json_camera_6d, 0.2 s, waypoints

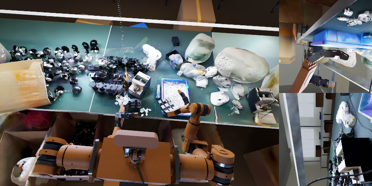R 270 8 1220, -21 -98 5, 87 -22 -43, 114, tips -130 -32 146, -227 -161 107, -204 -194 104, -175 -220 94. L -18 157 1239, 95 18 -27, 29 -10 95, 111, tips -132 43 140, -204 168 110, -179 197 109, -150 222 99. Camera 1269, 2 -52 -86
{"right": {"position": [0.270, 0.008, 1.220], "rotation": [-0.435, 0.046, -0.899, 0.875, -0.215, -0.434], "gripper": 0.114, "thumb": [-0.130, -0.032, 0.146], "index": [-0.227, -0.161, 0.107], "middle": [-0.204, -0.194, 0.104], "ring": [-0.175, -0.220, 0.094]}, "left": {"position": [-0.018, 0.157, 1.239], "rotation": [-0.142, 0.979, 0.145, 0.286, -0.100, 0.953], "gripper": 0.111, "thumb": [-0.132, 0.043, 0.140], "index": [-0.204, 0.168, 0.110], "middle": [-0.179, 0.197, 0.109], "ring": [-0.150, 0.222, 0.099]}}

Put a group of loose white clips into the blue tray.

{"right": {"position": [0.282, 0.004, 1.223], "rotation": [-0.464, 0.021, -0.886, 0.869, -0.184, -0.459], "gripper": 0.114, "thumb": [-0.130, -0.032, 0.146], "index": [-0.227, -0.162, 0.107], "middle": [-0.204, -0.194, 0.104], "ring": [-0.175, -0.219, 0.094]}, "left": {"position": [-0.014, 0.156, 1.239], "rotation": [-0.140, 0.980, 0.138, 0.277, -0.095, 0.956], "gripper": 0.111, "thumb": [-0.132, 0.043, 0.140], "index": [-0.205, 0.168, 0.110], "middle": [-0.178, 0.197, 0.108], "ring": [-0.151, 0.222, 0.099]}}
